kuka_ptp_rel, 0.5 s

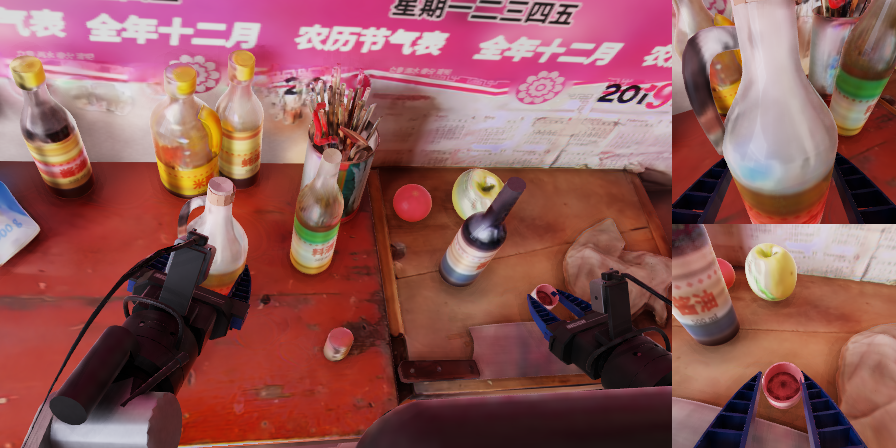R joints 20 -20 -1 -105 122 -25 45, 371 -270 25, 84 22 -50, 26 -97 0, 37. L joints 16 34 -8 -113 49 20 116, 405 226 95, 84 -35 -41, -39 -92 -1, 82. Camera 9 218 825, 52 -19 -83, -10 -98 16

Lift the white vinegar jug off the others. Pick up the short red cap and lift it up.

R: GRIP(0.0)
L: PTP_REL {A1 0.38, A2 0.04, A3 -0.25, A4 -0.40, A5 1.21, A6 0.11, A7 1.36}
L: GRIP(41.3)
